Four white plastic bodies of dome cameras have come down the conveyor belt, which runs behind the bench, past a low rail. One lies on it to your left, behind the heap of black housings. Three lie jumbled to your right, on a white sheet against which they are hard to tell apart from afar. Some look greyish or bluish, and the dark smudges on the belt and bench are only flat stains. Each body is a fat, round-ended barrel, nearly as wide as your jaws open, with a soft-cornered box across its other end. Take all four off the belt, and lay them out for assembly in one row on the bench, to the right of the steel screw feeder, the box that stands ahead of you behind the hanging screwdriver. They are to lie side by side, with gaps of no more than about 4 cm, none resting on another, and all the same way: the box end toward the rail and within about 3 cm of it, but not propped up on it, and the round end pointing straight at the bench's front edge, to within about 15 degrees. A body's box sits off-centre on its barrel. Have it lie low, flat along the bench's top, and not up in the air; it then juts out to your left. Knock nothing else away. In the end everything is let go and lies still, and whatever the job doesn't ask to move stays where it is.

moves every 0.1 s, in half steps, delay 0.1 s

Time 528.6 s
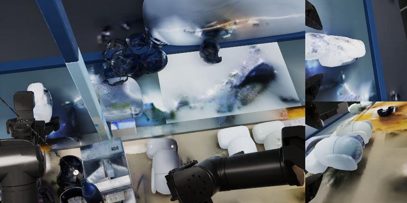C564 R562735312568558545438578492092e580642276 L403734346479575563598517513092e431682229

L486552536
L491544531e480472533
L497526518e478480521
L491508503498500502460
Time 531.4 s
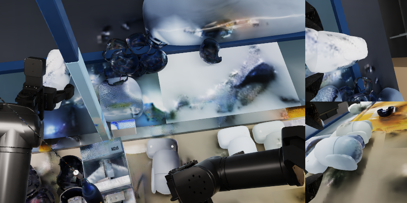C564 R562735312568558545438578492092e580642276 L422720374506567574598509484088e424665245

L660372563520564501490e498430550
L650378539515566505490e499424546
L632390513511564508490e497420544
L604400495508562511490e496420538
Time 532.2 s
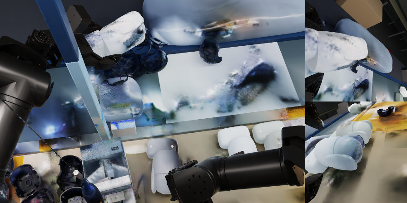C564 R562735312568558545438578492092e580642276 L472678380561560551551520416088e423637261

L491462470497528516490e498448510
L485472477498520512490e497462506
L486484488499510508490e497476504
L490494496e500490502
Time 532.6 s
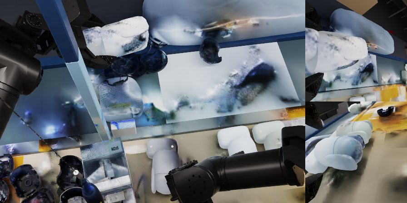C564 R562735312568558545438578492092e580642276 L472671374564567539532523408088e422628262

L496498499
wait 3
R494498509502498500500e498498502
R479492531508490503500e493492505
R455480564513476508500e488482510
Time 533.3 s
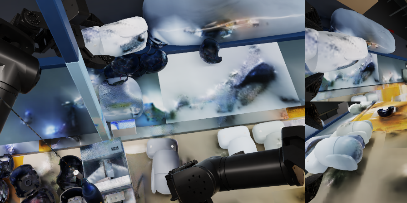C564 R561735313567558546438578492092e580641276 L471671374563568538531523408088e422627262

R432466592518464511500e484470514
R411448613525456510500e479462517
R391430622529448509500e475456518
R375412623529440507500e473448518
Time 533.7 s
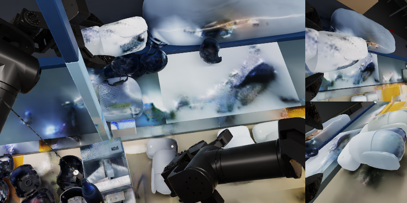C564 R547728332547553570436575486092e577635279 L471671374563568538531523408088e422627262

R363396618530434501500e473440516
R353384606531432495500e469436515
R352376587532432489500e470434511
R357372570531434483500e470432507
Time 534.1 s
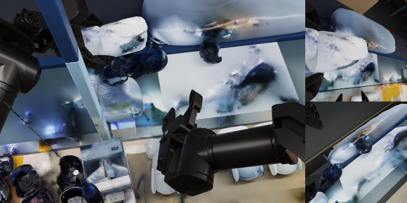C564 R518707355508536593446580474092e571624282 L471671374563568538531523408088e422627262

R366376551530436477500e473430504
R378382537529442472500e473432502
R395394525529450470500e474438498
R410406516527458470500e476444496
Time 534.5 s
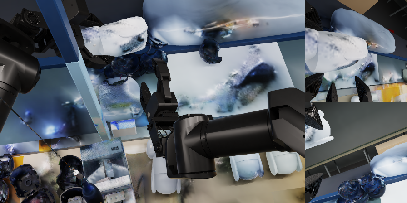C564 R492684364470518594473592473092e566612282 L471671374563568538531523408088e422627262

R428422508523466471500e481450495
R446434505520474475500e485458493
R461452502515482482500e487470494
R478472500510490489500e492482497
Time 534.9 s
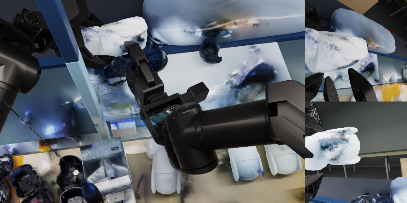C564 R479669366452512587495599484092e563603282 L471671374563568538531523408088e422627262

R490490500505496495500e496492499
hold
hold
hold
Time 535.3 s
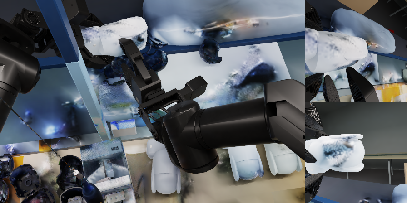C564 R477667366450511586499599487092e562601281 L471671374563568538531523408088e422627262

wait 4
R494500511
R489502520
R486504524
R484506524498498502500e501526504
R484504524e505528505
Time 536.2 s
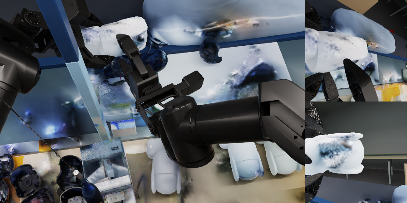C564 R474667370449511586500599487092e560603282 L471671374563568538531523408088e422627262

R490504527
R488504526
R484504524
R482502523
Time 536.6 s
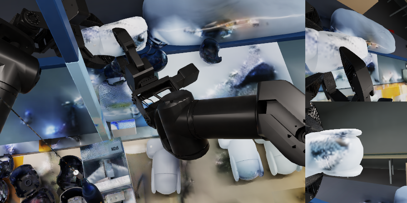C564 R472668375449511585500599487092e559607282 L471671374563568538531523408088e422627262

R482502523e495532503
R482502523e497536504
R493504515498502502460
R499502506498502502460
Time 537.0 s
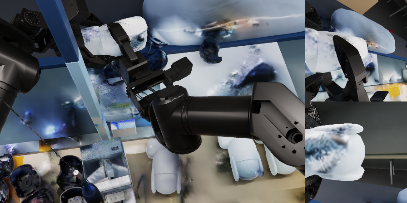C564 R469668380449511585500599487090e557612283 L471671374563567538531523408088e422627262

R496498499500500502460
R498498500500500502460
R498498500500500502460
L500500500500502500514
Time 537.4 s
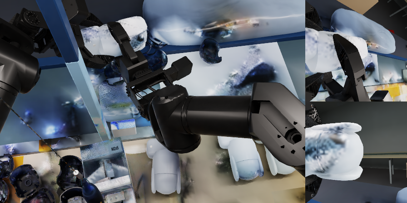C564 R469669380449512586500599486088e557612283 L471671374563568538531523408088e422627262

L500500500500502500506
L502500500500500500505
hold
hold
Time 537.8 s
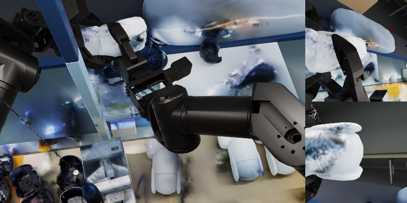C564 R468669380449512585499599486088e557613283 L471670374563567538530523408091e422627263

L496502501
hold
L491492494
L485484490
